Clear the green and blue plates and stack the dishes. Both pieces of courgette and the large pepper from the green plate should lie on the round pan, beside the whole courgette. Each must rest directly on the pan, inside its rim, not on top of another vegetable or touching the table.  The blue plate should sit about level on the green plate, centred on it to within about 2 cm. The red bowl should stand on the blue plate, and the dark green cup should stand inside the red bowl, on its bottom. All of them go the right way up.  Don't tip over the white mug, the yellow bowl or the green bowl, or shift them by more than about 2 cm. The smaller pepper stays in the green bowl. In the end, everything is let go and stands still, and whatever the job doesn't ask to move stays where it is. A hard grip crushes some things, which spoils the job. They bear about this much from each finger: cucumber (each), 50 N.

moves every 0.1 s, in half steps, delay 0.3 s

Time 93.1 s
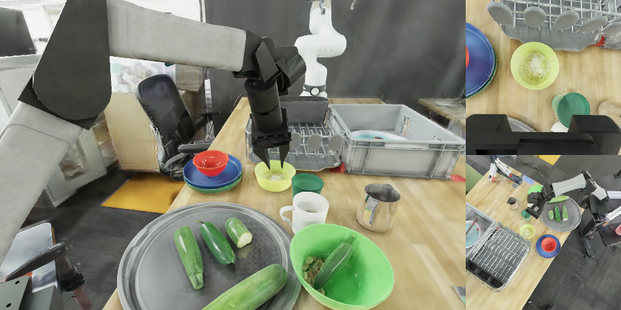C527 R522569365524589540596483480026

R526498499509512504500
R527500498509512504500
R529498496509512504500
R525492497508510501500
R520488499506508500500
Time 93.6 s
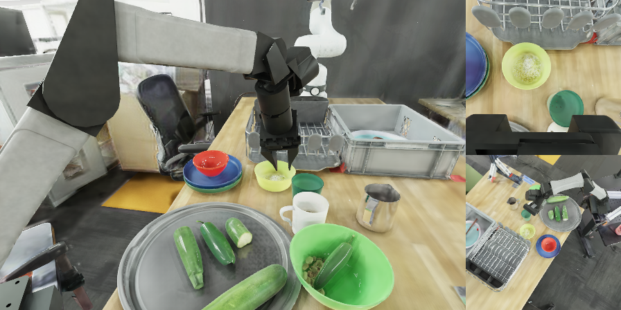C527 R525569364524588542596487474026

R515486500507508498500
R515486500505506498500
R515488500504506500500
R513488499504506500500
R513490499503506499500
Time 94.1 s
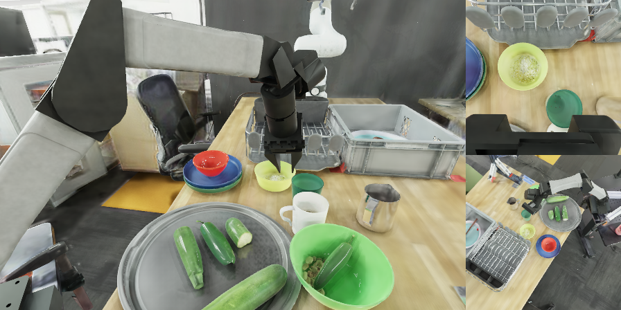C527 R527570364523587543595489472026

R510494497
R504498500
hold
hold
hold
